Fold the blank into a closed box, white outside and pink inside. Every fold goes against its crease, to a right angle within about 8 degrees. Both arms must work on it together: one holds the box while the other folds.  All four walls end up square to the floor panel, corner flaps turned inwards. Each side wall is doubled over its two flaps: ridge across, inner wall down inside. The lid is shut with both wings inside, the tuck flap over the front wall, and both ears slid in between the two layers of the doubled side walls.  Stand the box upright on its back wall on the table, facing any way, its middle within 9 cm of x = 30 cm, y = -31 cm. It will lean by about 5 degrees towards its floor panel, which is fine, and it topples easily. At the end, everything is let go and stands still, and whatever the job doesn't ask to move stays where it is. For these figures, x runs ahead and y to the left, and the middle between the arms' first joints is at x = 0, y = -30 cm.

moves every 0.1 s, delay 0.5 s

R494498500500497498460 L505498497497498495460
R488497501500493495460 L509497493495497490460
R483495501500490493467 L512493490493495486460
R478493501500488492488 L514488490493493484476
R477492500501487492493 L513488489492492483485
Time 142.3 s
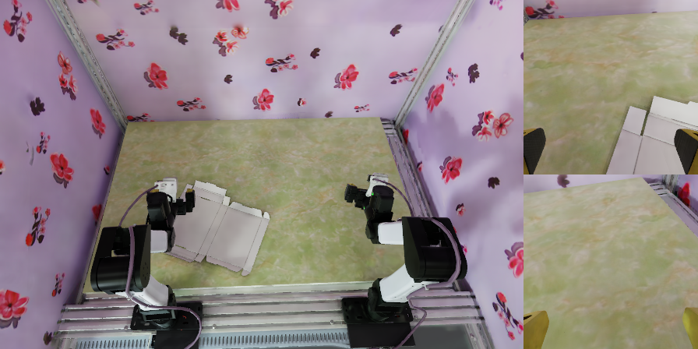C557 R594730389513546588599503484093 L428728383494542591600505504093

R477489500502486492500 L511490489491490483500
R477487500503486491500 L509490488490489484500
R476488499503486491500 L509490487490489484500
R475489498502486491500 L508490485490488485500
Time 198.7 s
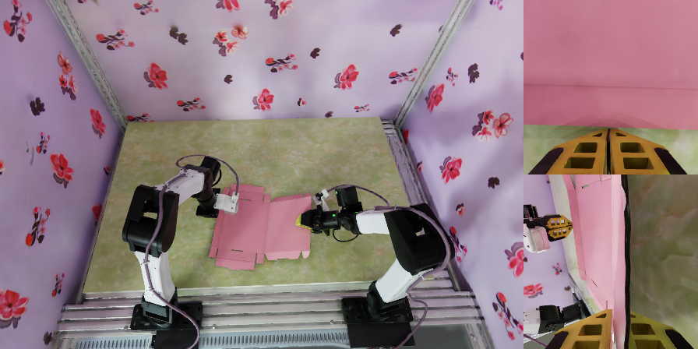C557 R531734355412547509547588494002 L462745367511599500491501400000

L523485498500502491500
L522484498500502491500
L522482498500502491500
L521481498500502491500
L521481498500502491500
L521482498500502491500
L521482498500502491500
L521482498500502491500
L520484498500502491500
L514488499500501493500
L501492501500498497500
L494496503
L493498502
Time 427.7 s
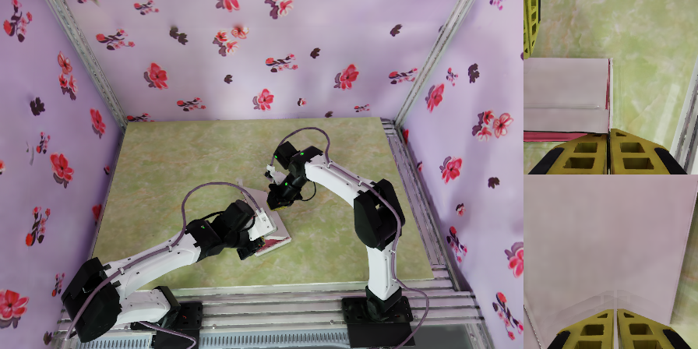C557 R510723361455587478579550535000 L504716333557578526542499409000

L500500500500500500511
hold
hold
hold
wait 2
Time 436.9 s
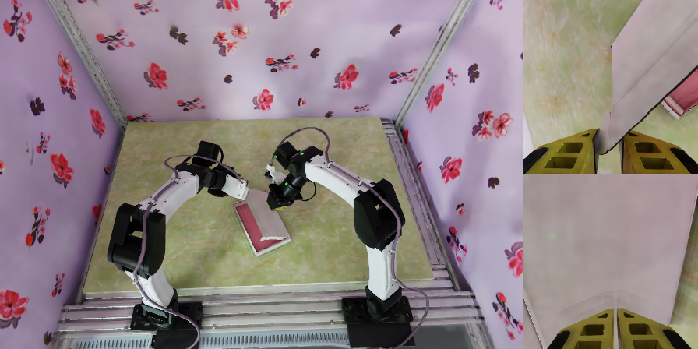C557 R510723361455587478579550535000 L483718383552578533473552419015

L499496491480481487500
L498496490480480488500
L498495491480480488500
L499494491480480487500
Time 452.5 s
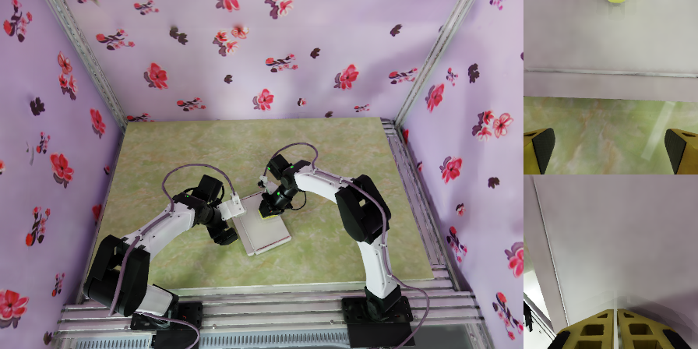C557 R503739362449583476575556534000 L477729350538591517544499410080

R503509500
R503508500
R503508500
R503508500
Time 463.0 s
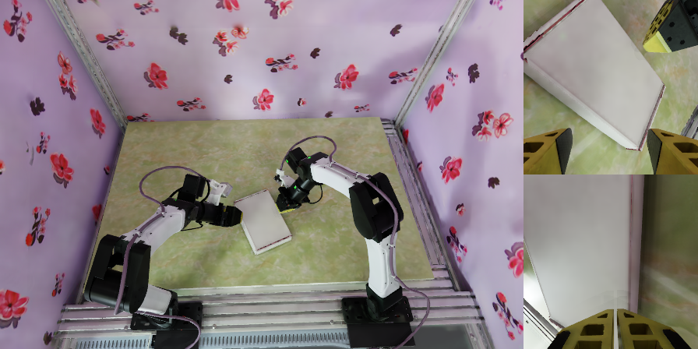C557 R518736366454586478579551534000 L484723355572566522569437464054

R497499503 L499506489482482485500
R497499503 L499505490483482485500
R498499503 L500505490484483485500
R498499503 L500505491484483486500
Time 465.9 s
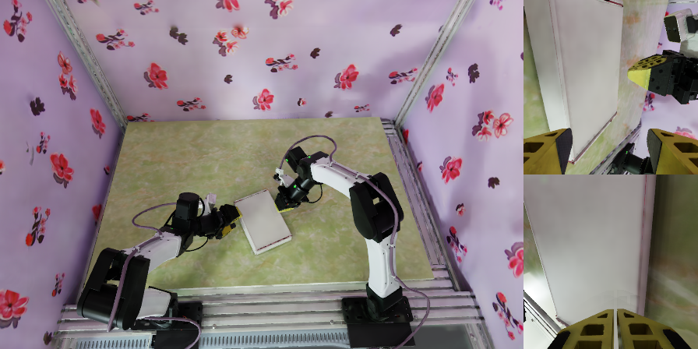C557 R516735367451584478577554534000 L486725352579549536544413523054

R504513495496499500500 L503514508496499511500
R504513495496499500500 L503512508496499510500
R504513495496499500500 L505511508496499509500
R504512495497499500500 L505509508497499508500
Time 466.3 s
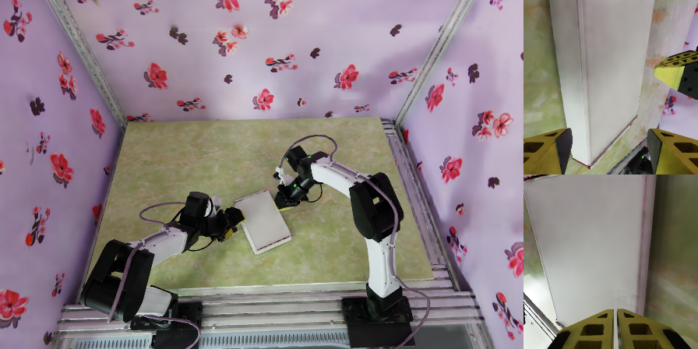C557 R516735368450584479576555534000 L488731352572562532556422528054

R503508496 L505509507498499506500
R501502498 L505510507498499504500
L506509508
L506506509
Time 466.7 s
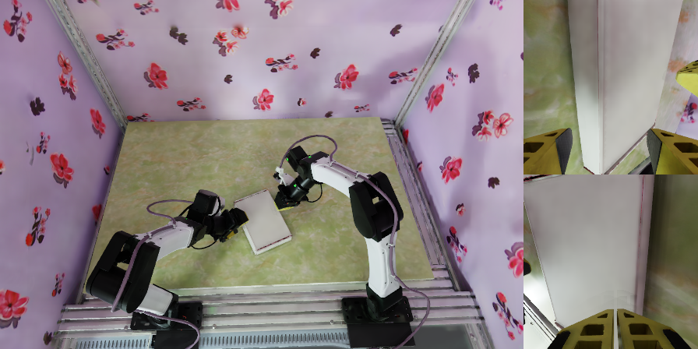C557 R516736368449583478576555534000 L488735353565570529563429531054

L507502509
L507498510
L507497511
L507497511
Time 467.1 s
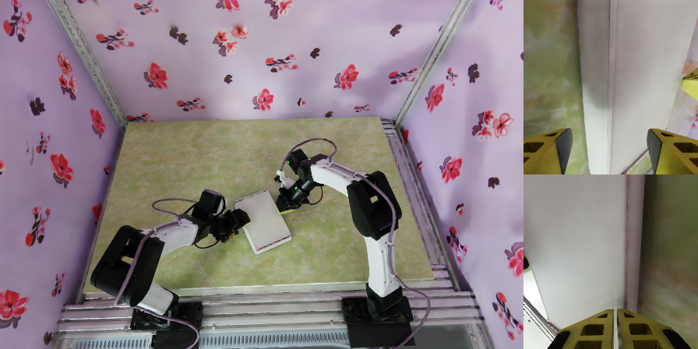C557 R517738367450583476576556533000 L489739352561574527566433533054

L507497511
L506496510
L504496507
L502498504
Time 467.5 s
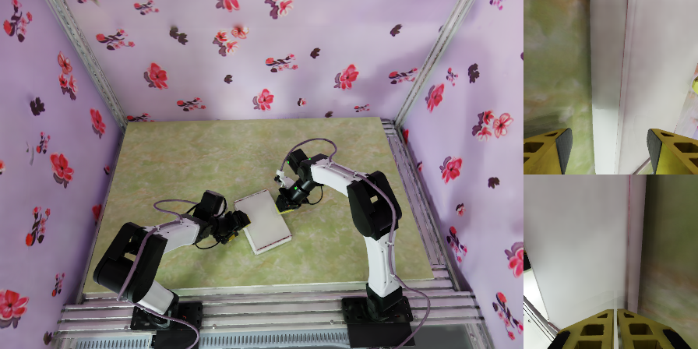C557 R517738367450583476576556534000 L488740352561575526567434534054

hold
hold
hold
hold
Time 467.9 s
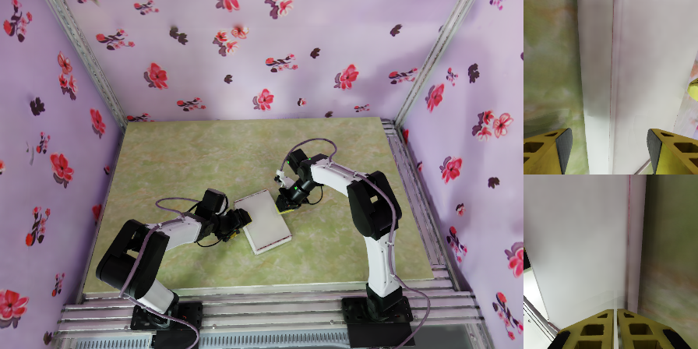C557 R517738367450583476576556534000 L490739355561574527567433533054

hold
hold
R500501500
hold
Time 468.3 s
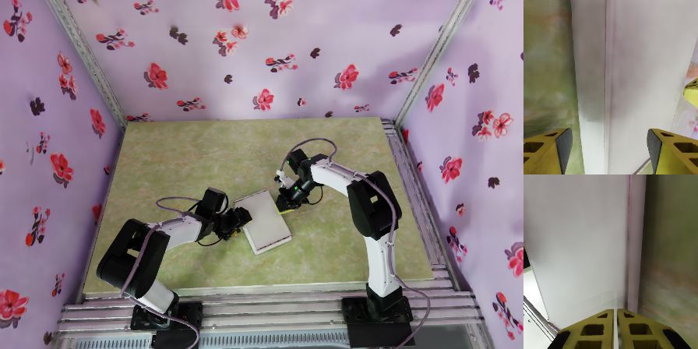C557 R517738367450583476576556534000 L490739355561574528566433533054

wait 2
R500508500
R500509500
R500510500
R500510500
R500510500
R500510500
R500510500
R500511500
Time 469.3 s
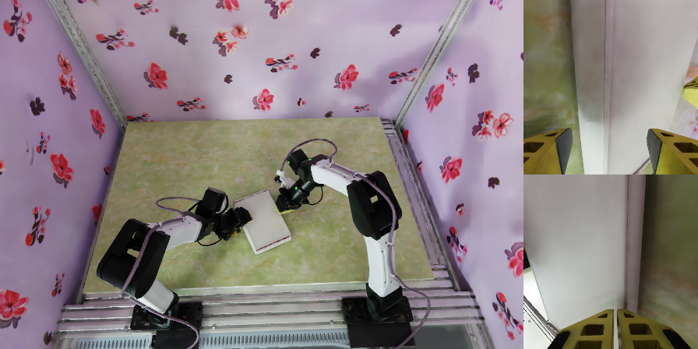C557 R517739367449582476575557533000 L490739355561574528566433533054

R501510500
R501510500
R501510500
R501510500
R501510501
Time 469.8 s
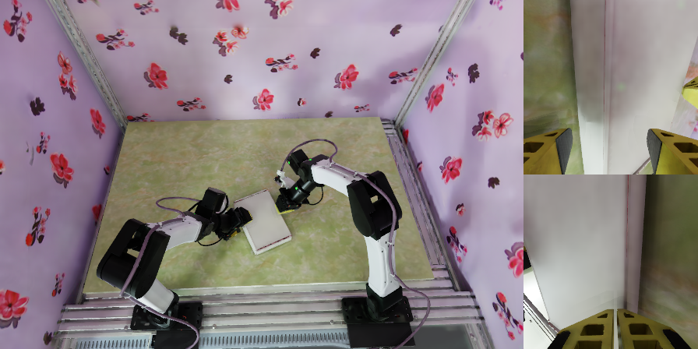C557 R517739367448582476575557533000 L490739355561574528566433533054

R501510500
R501510500
R501510500
R501510500
R501510500500500497500
R501510500500500497500 L502500500
R502510500 L504500501
R501510501 L506500502
R501510500500500497500 L506501503
R501510501 L505501504
R501510500500500497500 L505501504
R501510500 L505500505
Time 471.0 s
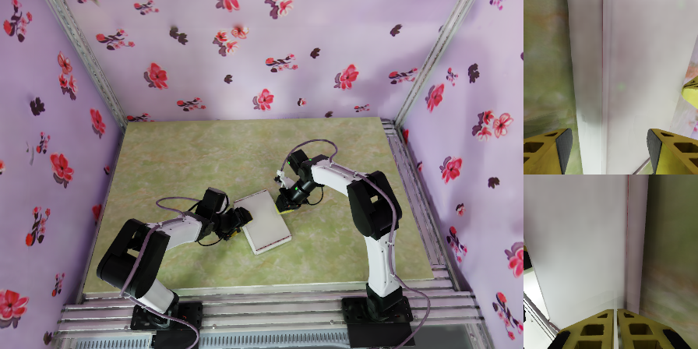C557 R517739367448582476575558533000 L491739355561574528566433533054

R502510501500500497500 L506500505
R501510501 L506500506
R501510500 L506500506
R501510501 L500500500500500500500
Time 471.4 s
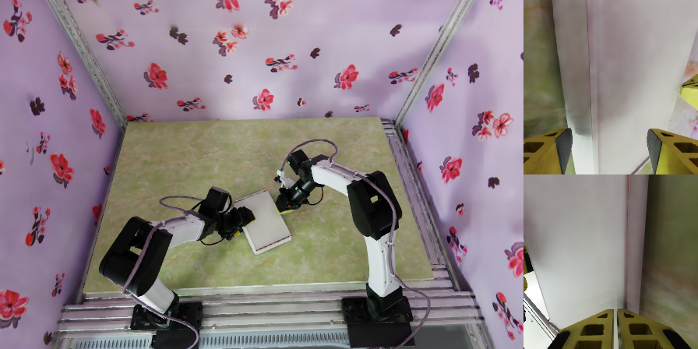C557 R517739367448582476575558533000 L493739355561574527567433533054

R501510501
R501510500500500497500
R501510500500500497500
R501510500500500497500
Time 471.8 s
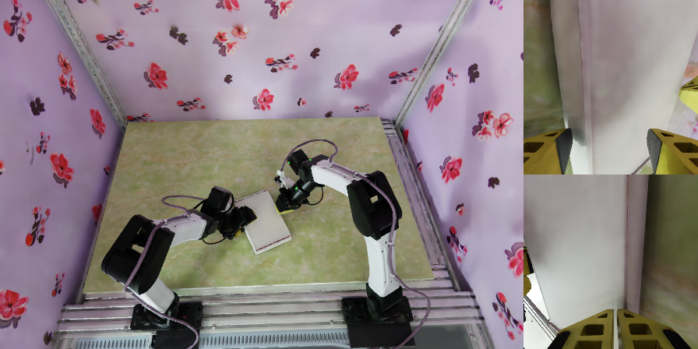C557 R517739367448582476575558533000 L494739356561575526566434535054

R500511500500500497500
R499511500500500497500
R499512499500500497500
R498512499
R498513499
R498513500500500497500
R497513499
R498513499
R498514499500500497500
R498514499500500497500
R498514499500500497500
R498514499500500497500
R498514499500500497500
R498515499500500497500
R498515499500500497500
R498515499500500497500
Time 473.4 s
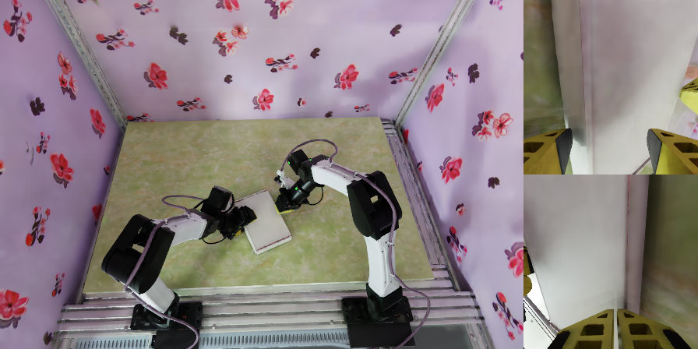C557 R517739367447581476575558533000 L494739356561575526566434535054

R498515499500500496500
R499515499500500496500
R499515499500500496500
R499515499500500496500
R498516499500500496500
R497516499500500496500
R496516498500500496500
R495517498500500496500
R494517497500500496500
R494518497500500496500
R493518496500500496500
R492518495500499496500
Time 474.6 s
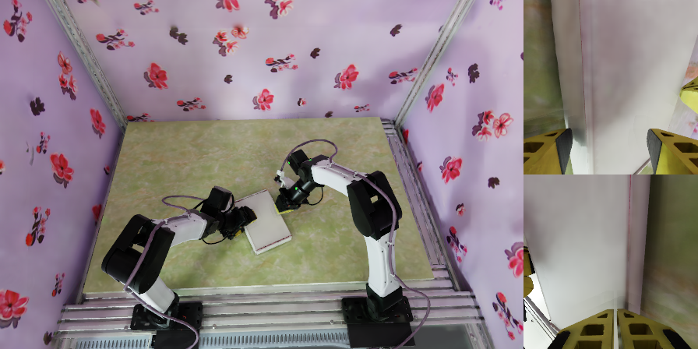C557 R516739367447581476574558533000 L494740356561575526567434534054

R492519495500499496500
R493518495500499496500
R494519495500499496500
R495519494500499496500
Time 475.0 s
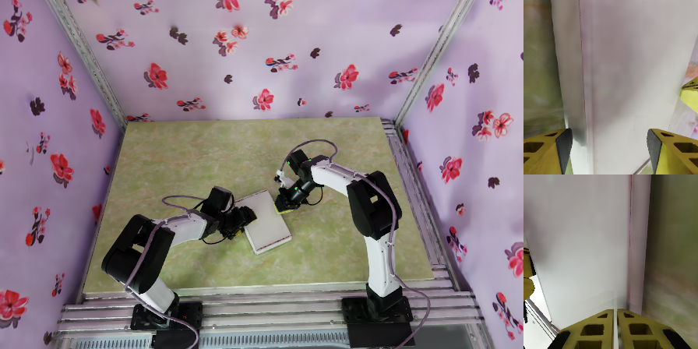C557 R516739367446581476575559532000 L494740356561575526567434534054

R495519494500498495500
R496518494500498495500
R496518495500498495500
R496518495500498495500
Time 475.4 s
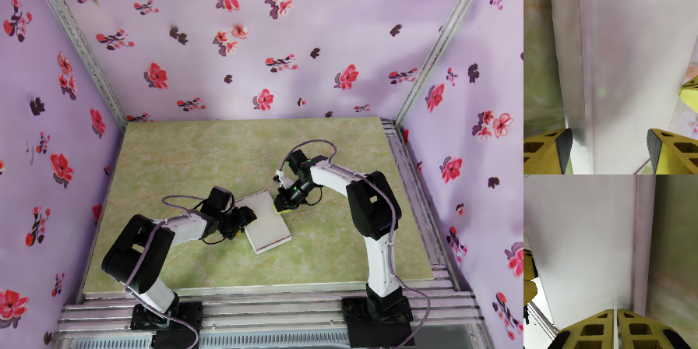C557 R515739367446581477574559532000 L494740356561575526567434534054

R496518495500498495500
R497518495500498495500
R497518495500498495500
R496518495500498495500
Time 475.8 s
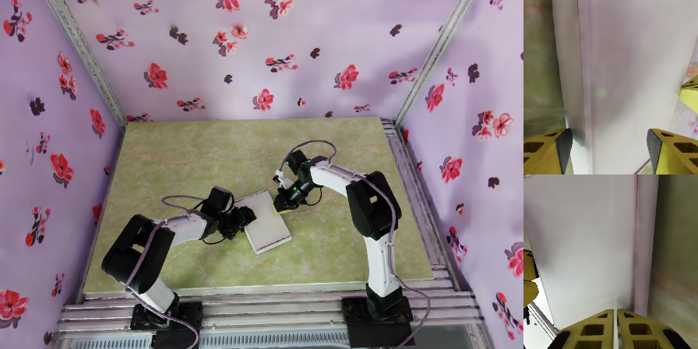C557 R515739367445580477574559532000 L493740356561575527567434534054

R496519495500499495500
R497519495500499495500
R497519495500498495500
R496512495500498495500
R496505495500498495500
R500506495500498494518
R504507496500497494518
R504508497500498494514
R512513499501498491500
R514514501501498491500
R516514500501497491500
R516517500501497491500
R517520501500498491500
R517521501500499491500
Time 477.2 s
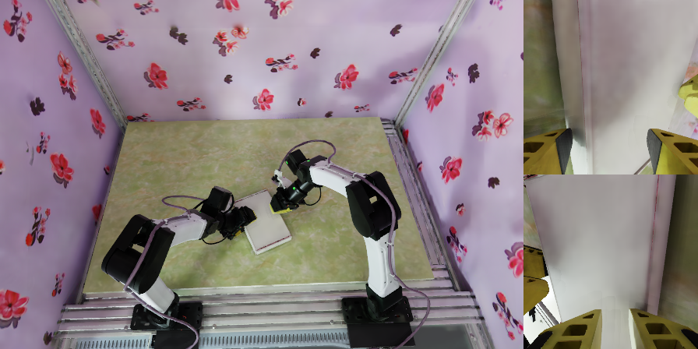C557 R513737366443579475572562532017 L493740356561575527567434534054

R517521501499499490500
R516521501499500490500
R516521500499500490500
R515521500499500490500
